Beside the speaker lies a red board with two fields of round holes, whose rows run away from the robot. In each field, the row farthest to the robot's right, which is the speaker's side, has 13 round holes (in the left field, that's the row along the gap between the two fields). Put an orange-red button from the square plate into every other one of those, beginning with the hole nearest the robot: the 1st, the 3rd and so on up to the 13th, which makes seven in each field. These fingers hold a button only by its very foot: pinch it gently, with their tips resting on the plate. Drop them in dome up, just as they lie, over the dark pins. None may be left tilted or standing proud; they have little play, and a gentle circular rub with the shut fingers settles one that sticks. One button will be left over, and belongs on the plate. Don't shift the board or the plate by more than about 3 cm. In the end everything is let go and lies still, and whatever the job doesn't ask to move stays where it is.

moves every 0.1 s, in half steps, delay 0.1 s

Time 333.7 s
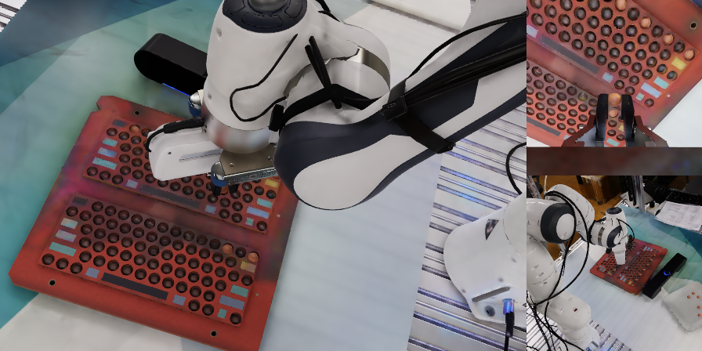C560 R516661329500600498595501532014e601521322

R481546440
R482542461
R483542477
R481536489
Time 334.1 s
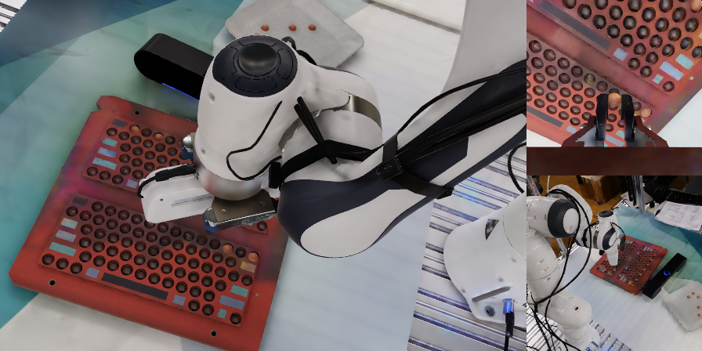C560 R515669321500600498595501532014e595523321

R481532495
R481526495
R483520495
R483516495
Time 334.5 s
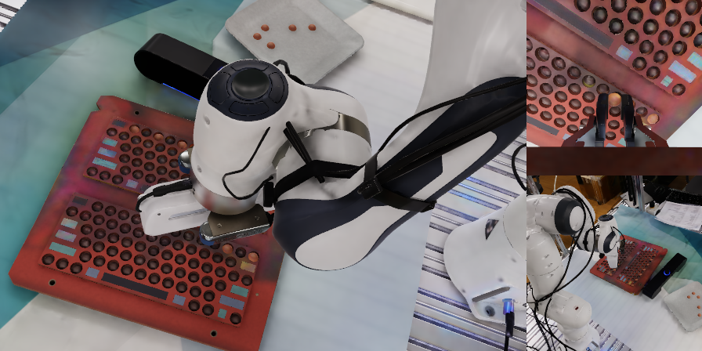C560 R515674320500600498595501531014e590525321

R484508498
R484504500
R486502502
R479502503
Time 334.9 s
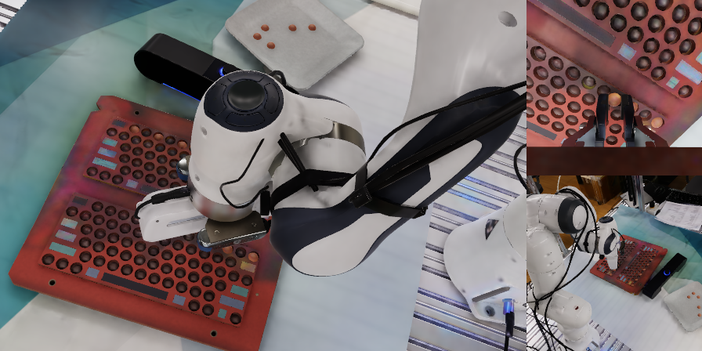C560 R515676319500600498595501531014e587526322

R475502502
R475500502
R479498503
R483496503
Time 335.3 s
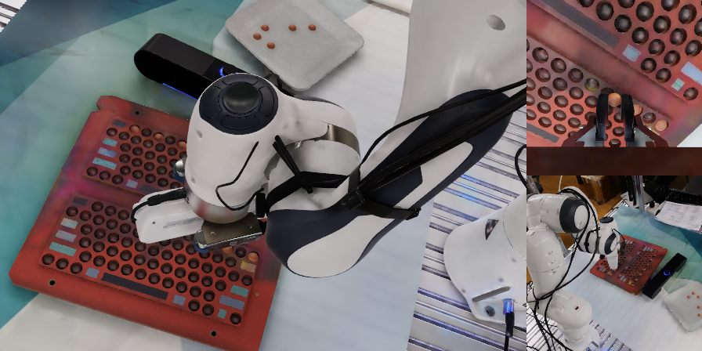C560 R513678319500600498595501531014e586527322

R485494504
R485494504
R487492504
R489494504
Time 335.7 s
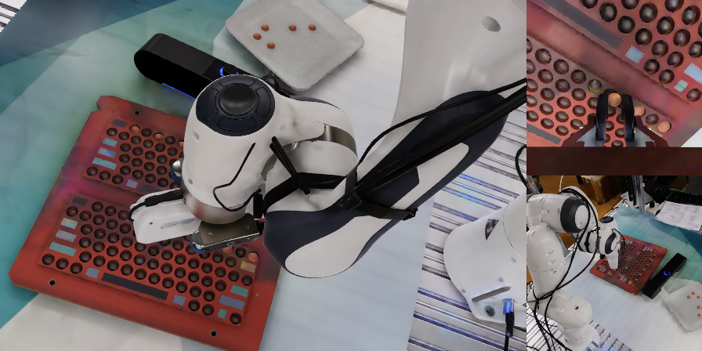C560 R512677319499600499595501531014e586527322

R495496503
hold
hold
R504500501
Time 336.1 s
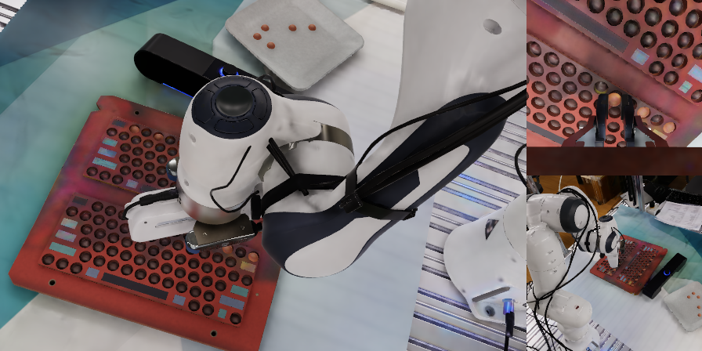C560 R511677319499600500595501530014e585527321

hold
hold
hold
hold
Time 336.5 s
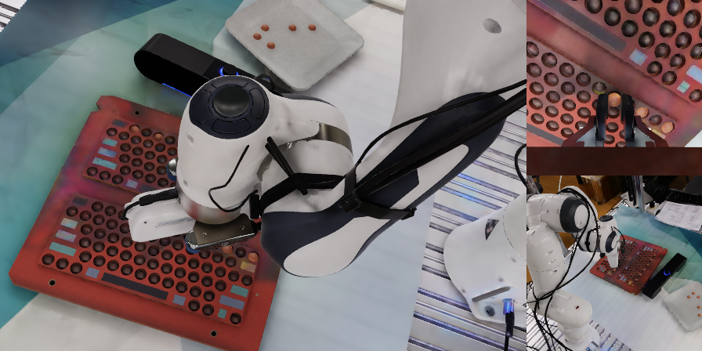C560 R511677319500600500595500530014e585527321

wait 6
R500498500
R498498502
hold
hold
hold
hold
hold
R500500500500498500514
R502500498500498500509
R500498500
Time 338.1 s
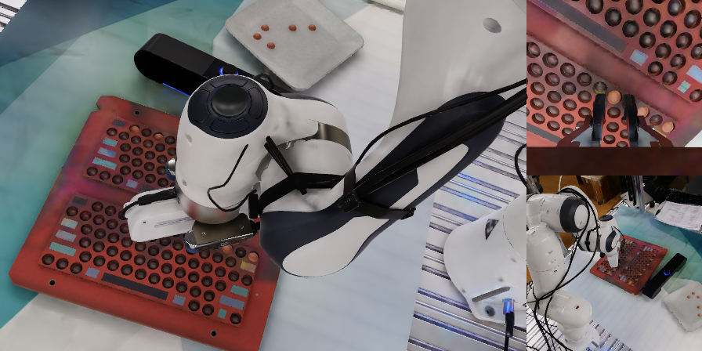C560 R511677319500600500595500530025e586527321

R500494502
R503466507
R504436513
R510416530
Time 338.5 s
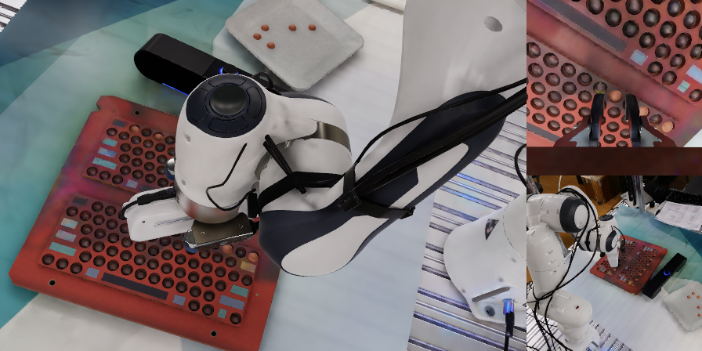C560 R511675320501600501595499530024e588526321

R517404545498496502500
R527414563498494502500
R537428573496492501500
R546450580496490501500
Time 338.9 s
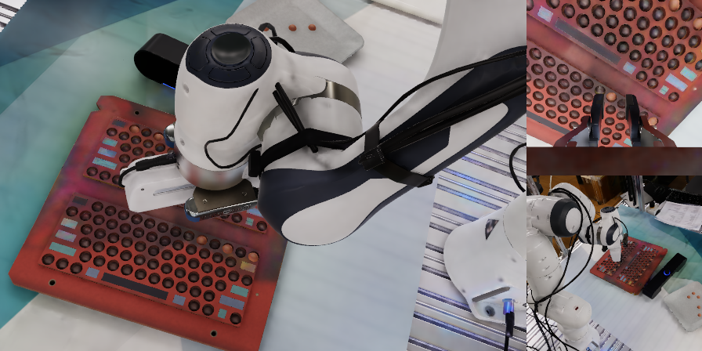C560 R511663328501600502595499532024e596522322

R550464583496490501500
R550478585496488501500
R550486585496488501500
R548492582496488501500
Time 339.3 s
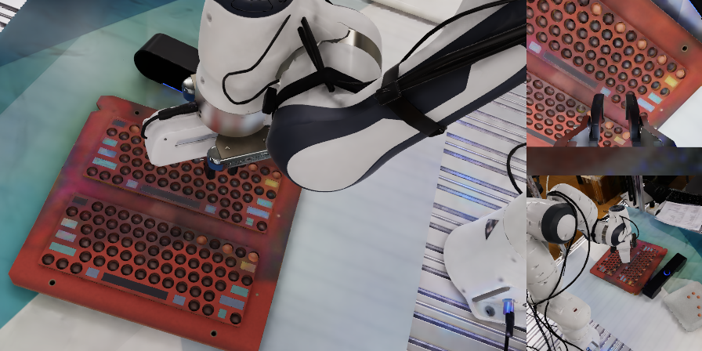C560 R516659342501600502593498537024e602520324

R546494582495488503500
R544494582495488503500
R542494581497488504500
R540494581497488504500
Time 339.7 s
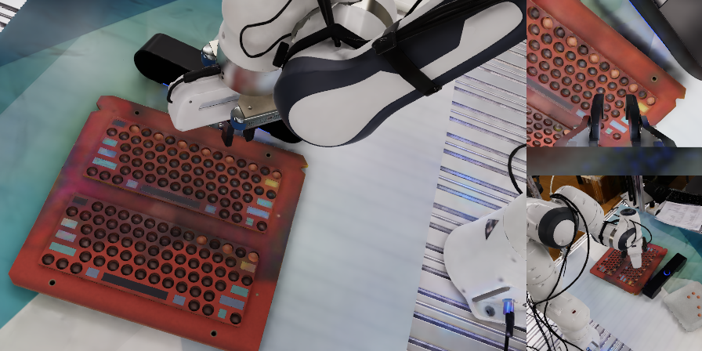C560 R522659356502600501591498541024e604520327

R540494581497488504500
R540494583497488504500
R537494585497488504500
R533494586497488506500
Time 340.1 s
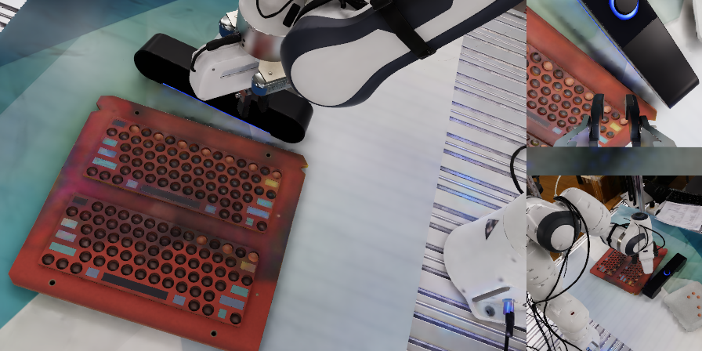C560 R527659370502600501589497546024e605520330

R531494588497488506500
R527496587497488506500
R525498589497488504500
R523502589497488504500
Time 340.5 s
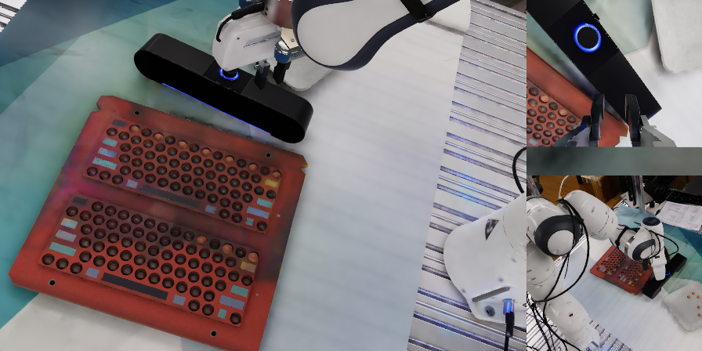C560 R533658384501600501586498551024e606520333

R522504590498488502500
R522506592496488501500
R522506592496488501500
R522506594498488502500
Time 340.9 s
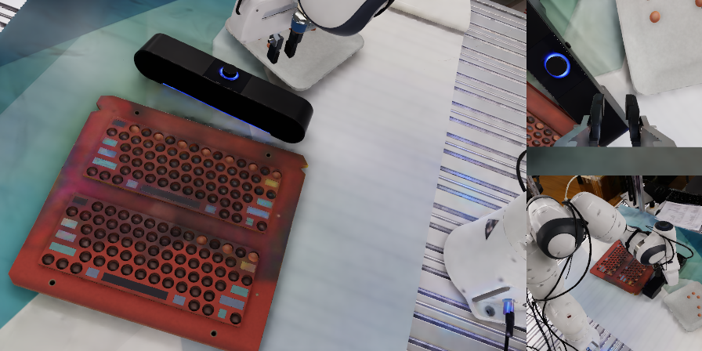C560 R538657397501600501583498555024e605521336

R522506594498488502500
R520508594498488502500
R520510594497488504500
R520518594497490504500
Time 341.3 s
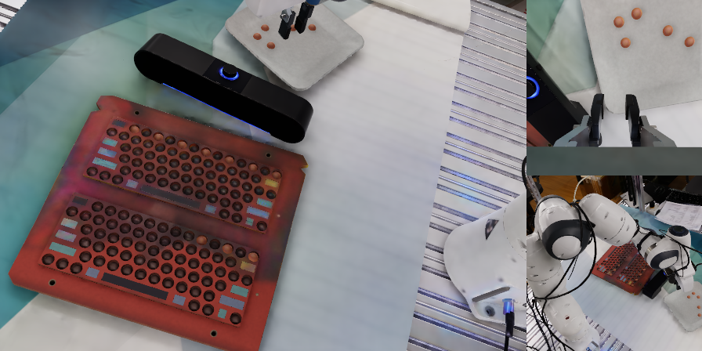C560 R542657411501600501580498559024e603523341

R522524594497490504500
R520538592496492501500
R519550588498494502500
R512566577498494502500
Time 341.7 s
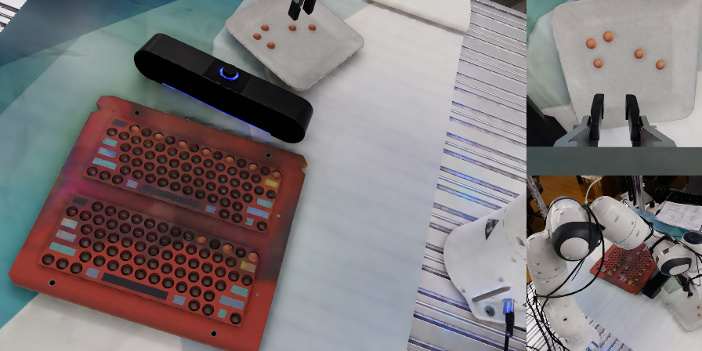C560 R547660424501600501578499562024e599526347

R506574564
R501566549
R492562537
R488556526501498506500
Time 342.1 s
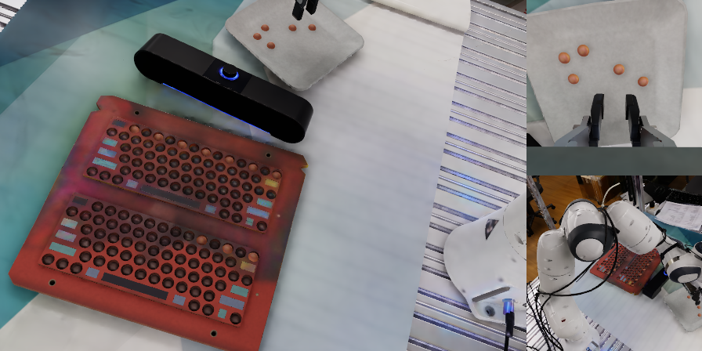C560 R550669431503600499578498563024e594531353

R487550520503498507500
R489544517503498507500
R489538517503498507500
R492532515503500507500
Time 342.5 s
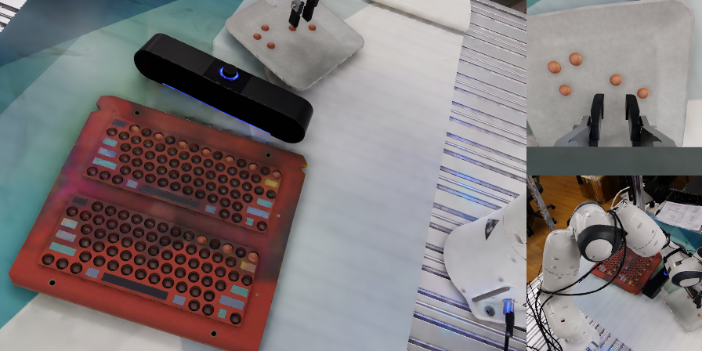C560 R550675432504600499577498563024e591535356

R492524515503500509500
R492520513503500509500
R490518511503498507500
R488518514503498507500
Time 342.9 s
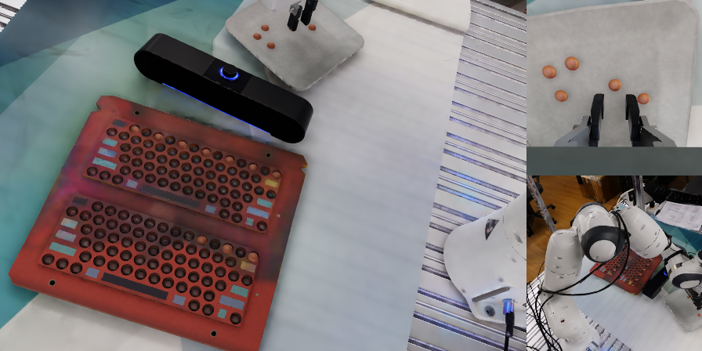C560 R550677433503600499578498563024e590536358

R485518518503498507500
R485518518503498507500
R487516516503500507500
R490514513503500507500
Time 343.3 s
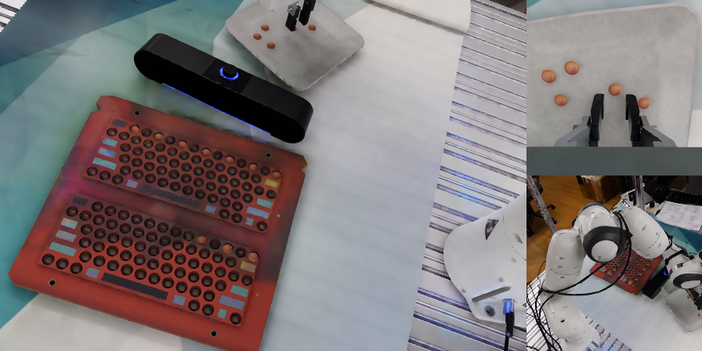C560 R549678434503600499577498563024e589537359

R492512511503500507500
R493510509503500507500
R493508509503500509500
R495508507501500506500
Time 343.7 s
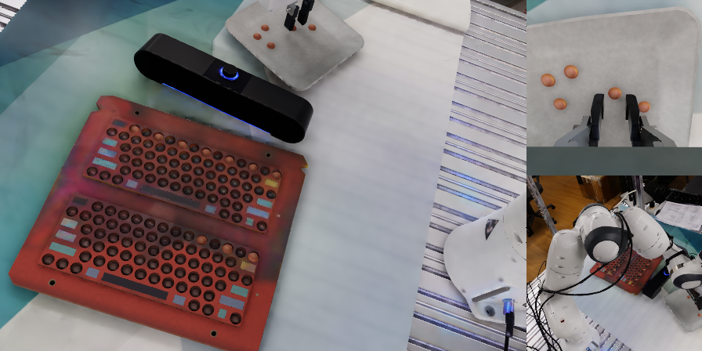C560 R548679435502600500578499563024e589538359

R497506504
hold
hold
hold
